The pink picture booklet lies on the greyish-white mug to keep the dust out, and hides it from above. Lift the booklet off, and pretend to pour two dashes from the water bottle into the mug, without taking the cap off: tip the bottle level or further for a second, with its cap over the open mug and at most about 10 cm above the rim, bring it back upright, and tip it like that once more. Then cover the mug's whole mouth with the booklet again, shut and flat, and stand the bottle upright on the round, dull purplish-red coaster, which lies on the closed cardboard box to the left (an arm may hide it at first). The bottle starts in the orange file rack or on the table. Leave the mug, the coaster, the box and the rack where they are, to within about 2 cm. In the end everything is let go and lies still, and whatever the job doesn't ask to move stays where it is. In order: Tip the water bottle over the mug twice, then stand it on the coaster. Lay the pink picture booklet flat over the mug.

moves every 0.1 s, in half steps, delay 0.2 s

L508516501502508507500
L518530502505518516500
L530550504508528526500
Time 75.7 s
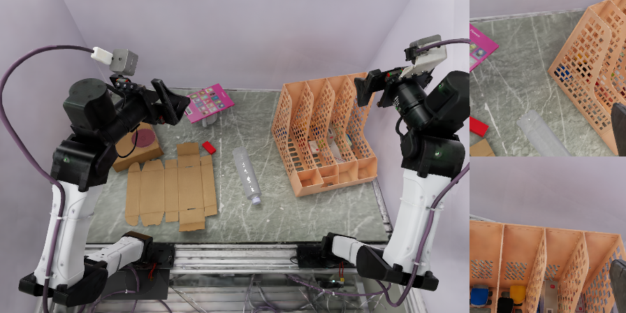C559 R587605374482501598596479518092 L466616361549510587584466457091

L539556504513538532500
L543554504518544535500
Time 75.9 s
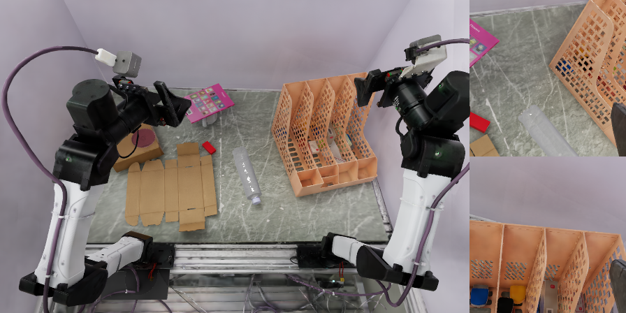C559 R587605374482501598596479518092 L467619362551513585583468455091

L545550504521548537500
L546550507525548538500
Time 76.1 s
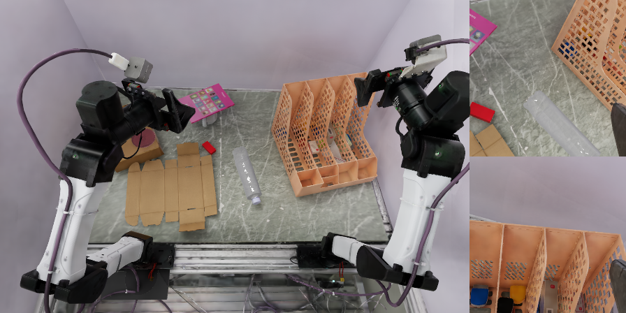C559 R587605374482501598596479518092 L470625362556517581582474449091

L548554508525550538500
L549558506523550539500
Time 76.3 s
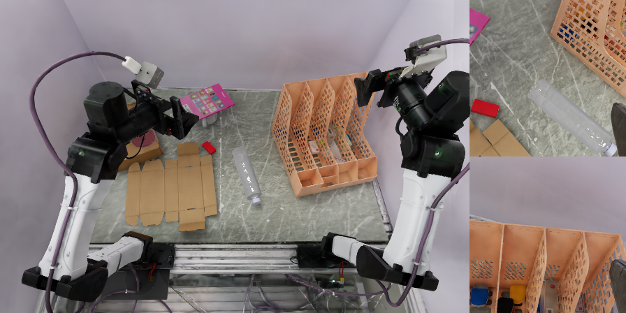C559 R587605374482501598596479518092 L472630362563521575578482440091

L549556506523552537500
L550560502521552539500
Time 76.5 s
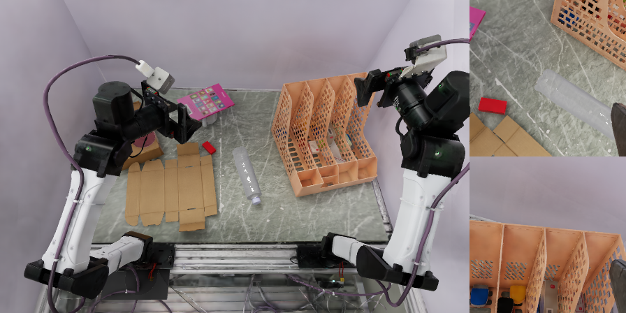C559 R587605374482501598596479518092 L474635363568524569573491432091

L549568499519552538500
L547574497516552539500
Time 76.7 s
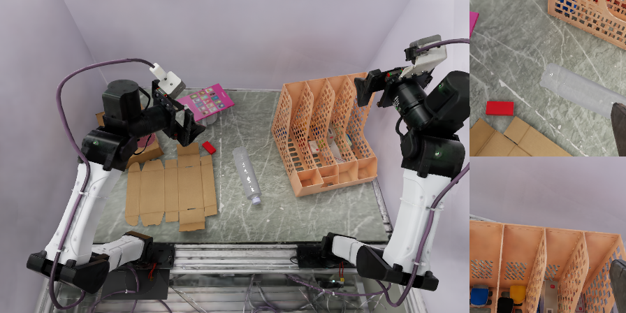C559 R587605374482501598596479518092 L478638364573528563565501424091

L546576496515552539500
L544578496514550540500
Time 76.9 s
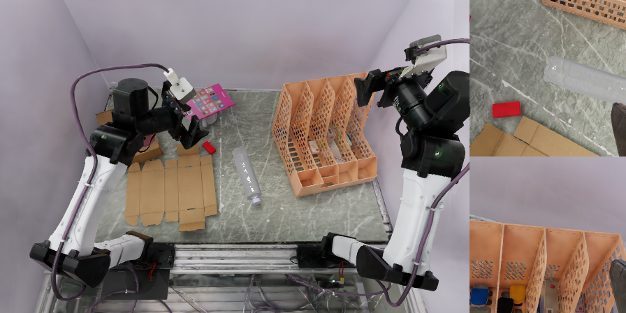C559 R587605374482501598596479518092 L481643365576532556556509418091

L542576493515550539500
L543568491515550539500
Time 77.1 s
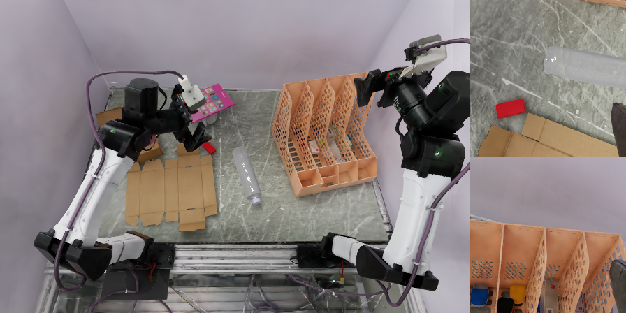C559 R587605374482501598596479518092 L484649366579539548546516413091

L540560492515552537500
L540556494518552535500
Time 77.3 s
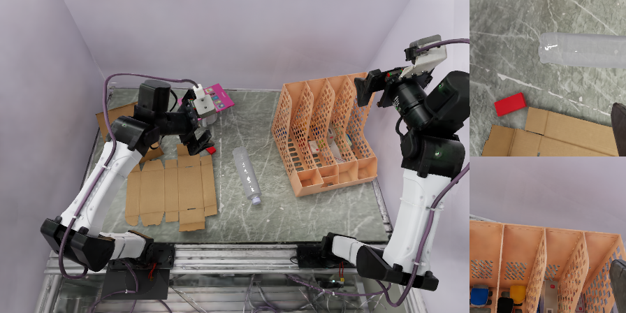C559 R587605374482501598596479518092 L487656366579546540534521408091

L537558496518550535500
L535562495515548537500
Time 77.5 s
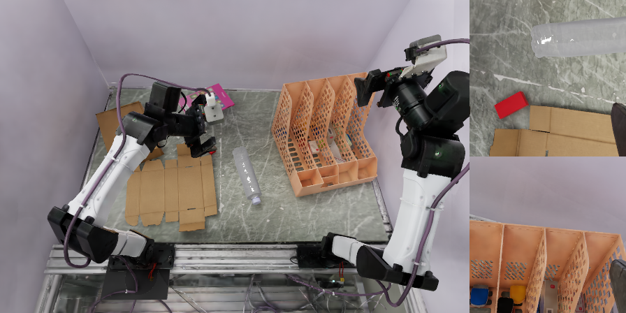C559 R587605374482501598596479518092 L490661366579553532521526406091

L535562497515548537500
L532562500515546537500
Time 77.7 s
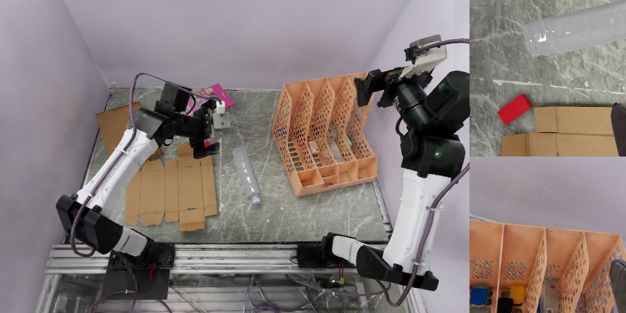C559 R587605374482501598596479518092 L494666366577558524508530405091

L529566501515546539500
L527566501515546539500
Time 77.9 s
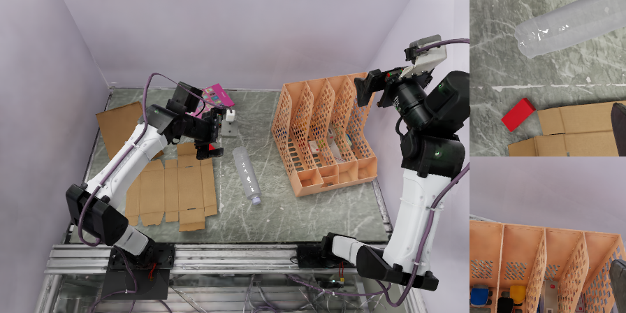C559 R587605374482501598596479518092 L497671366574564518494533406091

L527564501516546539500
L525564500515546539500
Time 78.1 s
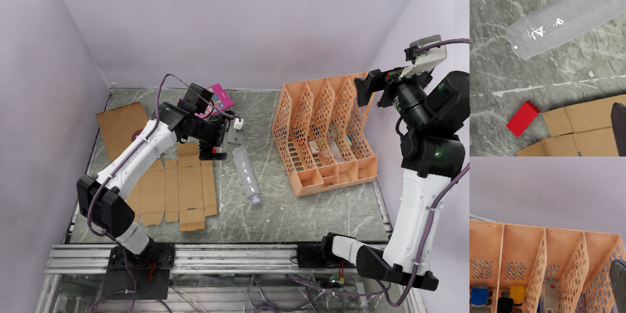C559 R587605374482501598596479518092 L500676367570571512481534408091

L525564500514546540500
L525564502514546540500
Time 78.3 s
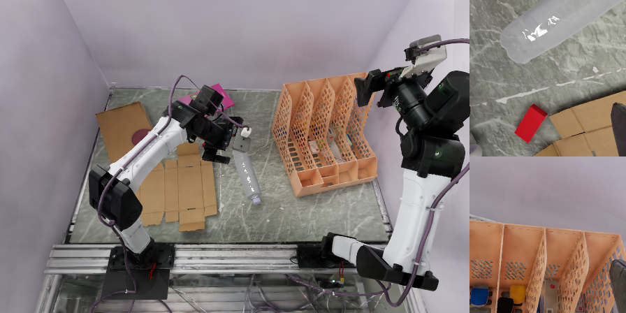C559 R587605374482501598596479518092 L503682367564576507468535412091

L525568502514544540500
L522568499511544542500
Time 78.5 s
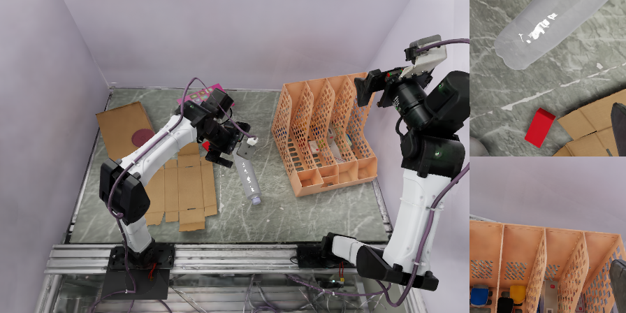C559 R587605374482501598596479518092 L506687368558582503456534417091

L522568499511544542500
L521566501511546542500
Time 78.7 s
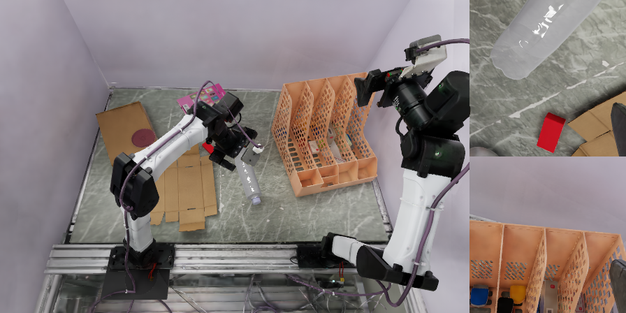C559 R587605374482501598596479518092 L509692368550587500444532423091

L519566500511546542500
L517566499511546544500
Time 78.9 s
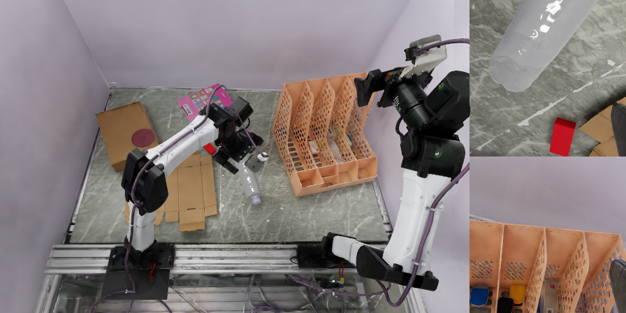C559 R587605374482501598596479518092 L512697369542591498434528431091

L515562501509544541500
L505544497506532534500
